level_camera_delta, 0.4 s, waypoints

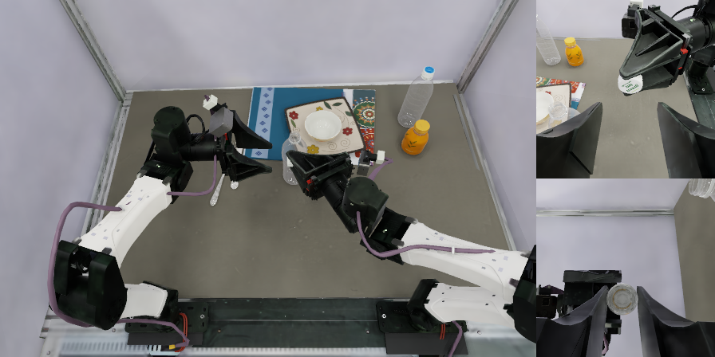R 26 669 435, -45 3 89, 2 100 -3, 29. L -37 651 435, 100 0 0, 0 -2 -100, 57. Camera 959, -4 86 50, 100 5 0

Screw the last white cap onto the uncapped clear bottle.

R500500500500500500489 L537509499500500499499
